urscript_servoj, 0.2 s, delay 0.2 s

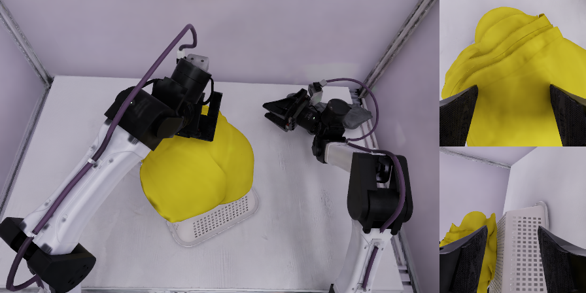R joints -4 129 77 43 -51 65, 547 -192 142, 67 73 -9, 17 -27 -95, 61. L joints -39 115 131 -67 -17 -18, 396 41 293, 66 -16 -73, -24 -97 -1, 87. Camera 12 9 860, 49 -6 -87, -3 -100 5
servoj([-0.0776, 2.2536, 1.3511, 0.7470, -0.8972, 1.1314]) # right
rq_move(78) # right
servoj([-0.6742, 2.0019, 2.2846, -1.1645, -0.2975, -0.3092]) # left
rq_move(3) # left

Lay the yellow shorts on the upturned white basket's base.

servoj([-0.1101, 1.9450, 1.1679, 0.6225, -0.8934, 1.1307]) # right
rq_move(77) # right
servoj([-0.6895, 1.8117, 2.2738, -1.2279, -0.3181, -0.2712]) # left
rq_move(0) # left
